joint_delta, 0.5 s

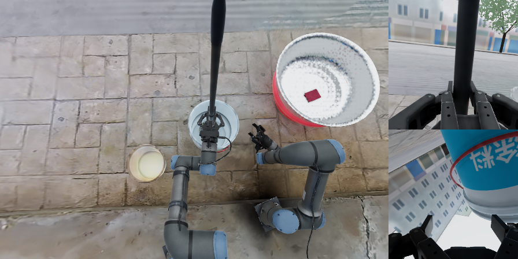R joints -108 -141 -126 -70 -135 41, 550 -427 220, 83 48 27, -55 72 42, 88. L joints -114 -120 -95 35 88 -8, 668 -151 607, 89 -45 0, -45 -89 13, 27. Camera 399 51 1555, 21 -8 -97, -37 -93 0

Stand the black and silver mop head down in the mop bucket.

L541460465572459453474
